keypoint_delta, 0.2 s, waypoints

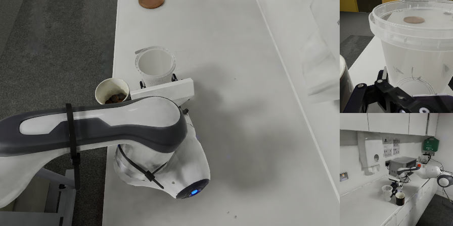R -39 488 361, -24 27 93, 97 -3 25, 81. Camera 546, 0 89 45, 100 0 0

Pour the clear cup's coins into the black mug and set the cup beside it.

R507510495539504509461509488
